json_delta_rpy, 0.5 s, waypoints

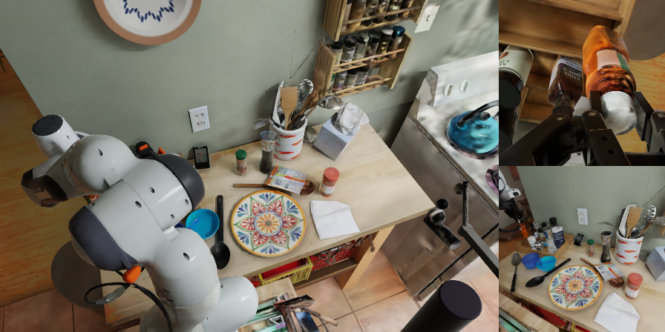R 518 272 199, 17 8 -98, -26 97 3, 30. Camera -236 -39 1126, 59 -18 -79, -29 -96 0

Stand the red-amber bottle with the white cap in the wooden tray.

{"arm": {"position": {"x": -0.5, "y": -8.3, "z": -1.1}, "rotation": {"roll": -1.7, "pitch": -1.3, "yaw": -0.9}, "grip": 0.17}}
